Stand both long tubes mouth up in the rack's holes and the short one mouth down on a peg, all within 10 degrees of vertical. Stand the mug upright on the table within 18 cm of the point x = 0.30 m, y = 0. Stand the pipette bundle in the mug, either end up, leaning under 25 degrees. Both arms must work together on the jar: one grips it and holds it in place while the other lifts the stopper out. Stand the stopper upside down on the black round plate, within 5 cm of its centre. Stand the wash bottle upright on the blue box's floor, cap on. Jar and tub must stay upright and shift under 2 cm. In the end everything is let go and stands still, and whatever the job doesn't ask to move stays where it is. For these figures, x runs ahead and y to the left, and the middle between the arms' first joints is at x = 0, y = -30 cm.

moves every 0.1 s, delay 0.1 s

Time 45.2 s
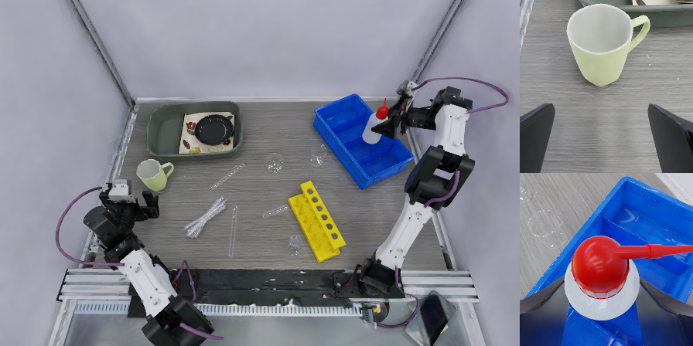C559 R587690410418533547551502586057 L401706353500526596600499500086

R499498498
R499498498
R499498497
R499498498
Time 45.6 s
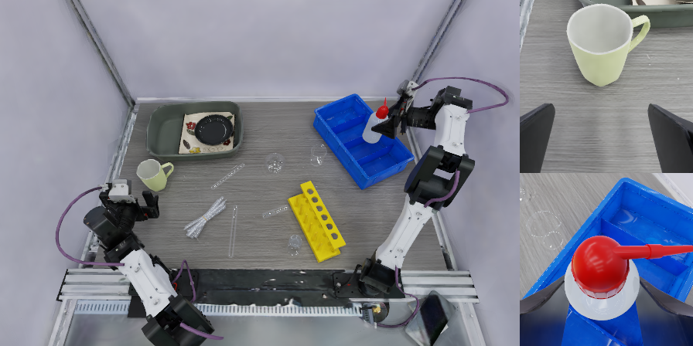C559 R587690410418532548551502586057 L401706353500526596600499500086

R499498498
R499498498
R500498498
R500500499
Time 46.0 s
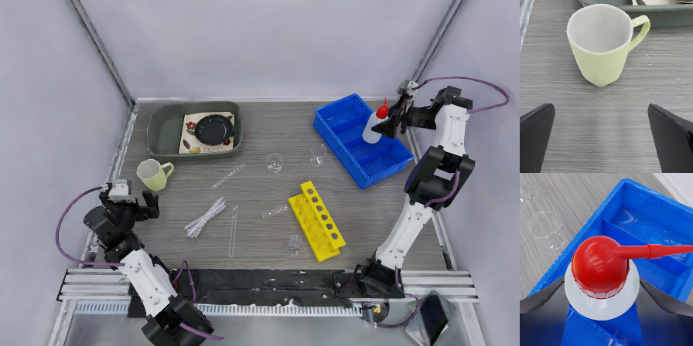C559 R587689410418532548551502586057 L401706353500526596600499500086

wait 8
R501505501
R501508503501500499490
R502518505
R502528507
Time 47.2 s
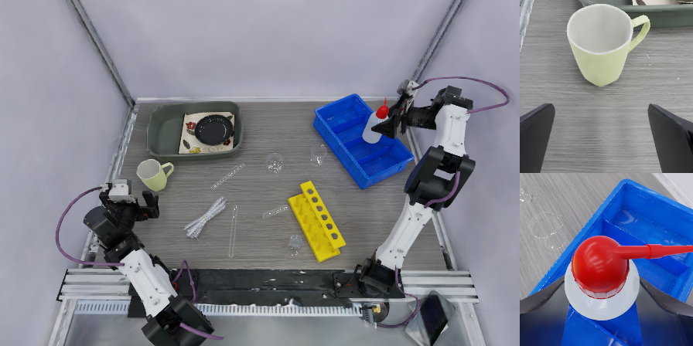C559 R587690410418532548551502586057 L401706353500526596600499500086

R503536507
R503540508503500499490
R503533507503500498490
R503530508503500498490
